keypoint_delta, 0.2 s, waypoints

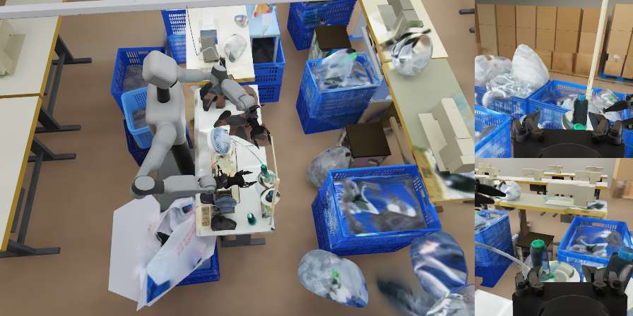R 74 1808 793, 84 42 34, 38 -3 -92, 65. L 139 1730 962, 39 26 -88, -90 -8 -42, 79. Camera 2148, -1 89 45, 100 1 0

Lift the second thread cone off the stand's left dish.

R483498532496502501500497513 L500500500496500498504500502
